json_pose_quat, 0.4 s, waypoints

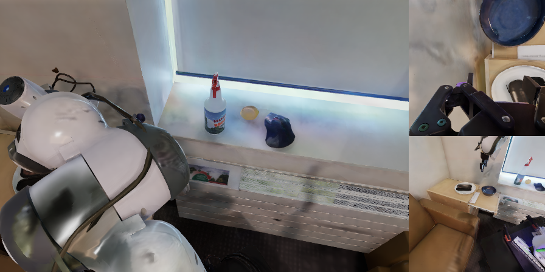R 713 76 258, 33 -18 -93, -63 69 -35, 72. Camera 9 -3 988, 53 -30 -79, -49 -87 0
{"arm": {"position": [0.713, 0.076, 0.258], "rotation": [0.120, -0.363, 0.912, -0.146], "gripper": 0.072}}

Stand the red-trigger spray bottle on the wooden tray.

{"arm": {"position": [0.666, -0.027, 0.329], "rotation": [0.118, -0.238, 0.955, -0.132]}}
